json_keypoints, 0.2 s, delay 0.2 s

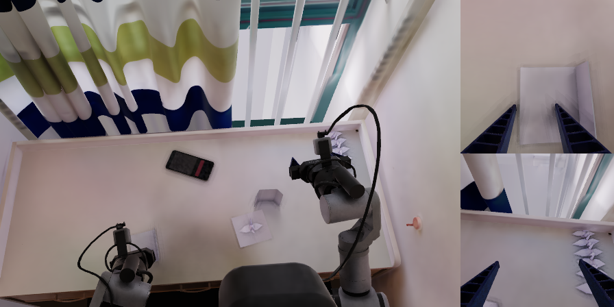R 535 -227 192, 80 11 -59, 13 -99 1, 103. L 336 309 13, 57 8 -82, 18 -98 3, 53. Camera 41 34 1228, 45 -2 -89, -7 -100 -1
{"right": {"points": [438.3, -240.0, 262.6, 526.6, -166.3, 192.1, 543.1, -288.6, 192.8]}, "left": {"points": [268.2, 299.7, 111.2, 343.0, 273.0, 14.1, 329.7, 344.9, 11.6]}}

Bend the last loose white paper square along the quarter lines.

{"left": {"points": [268.4, 298.6, 106.3, 343.8, 273.0, 10.3, 331.6, 339.8, 6.9]}}
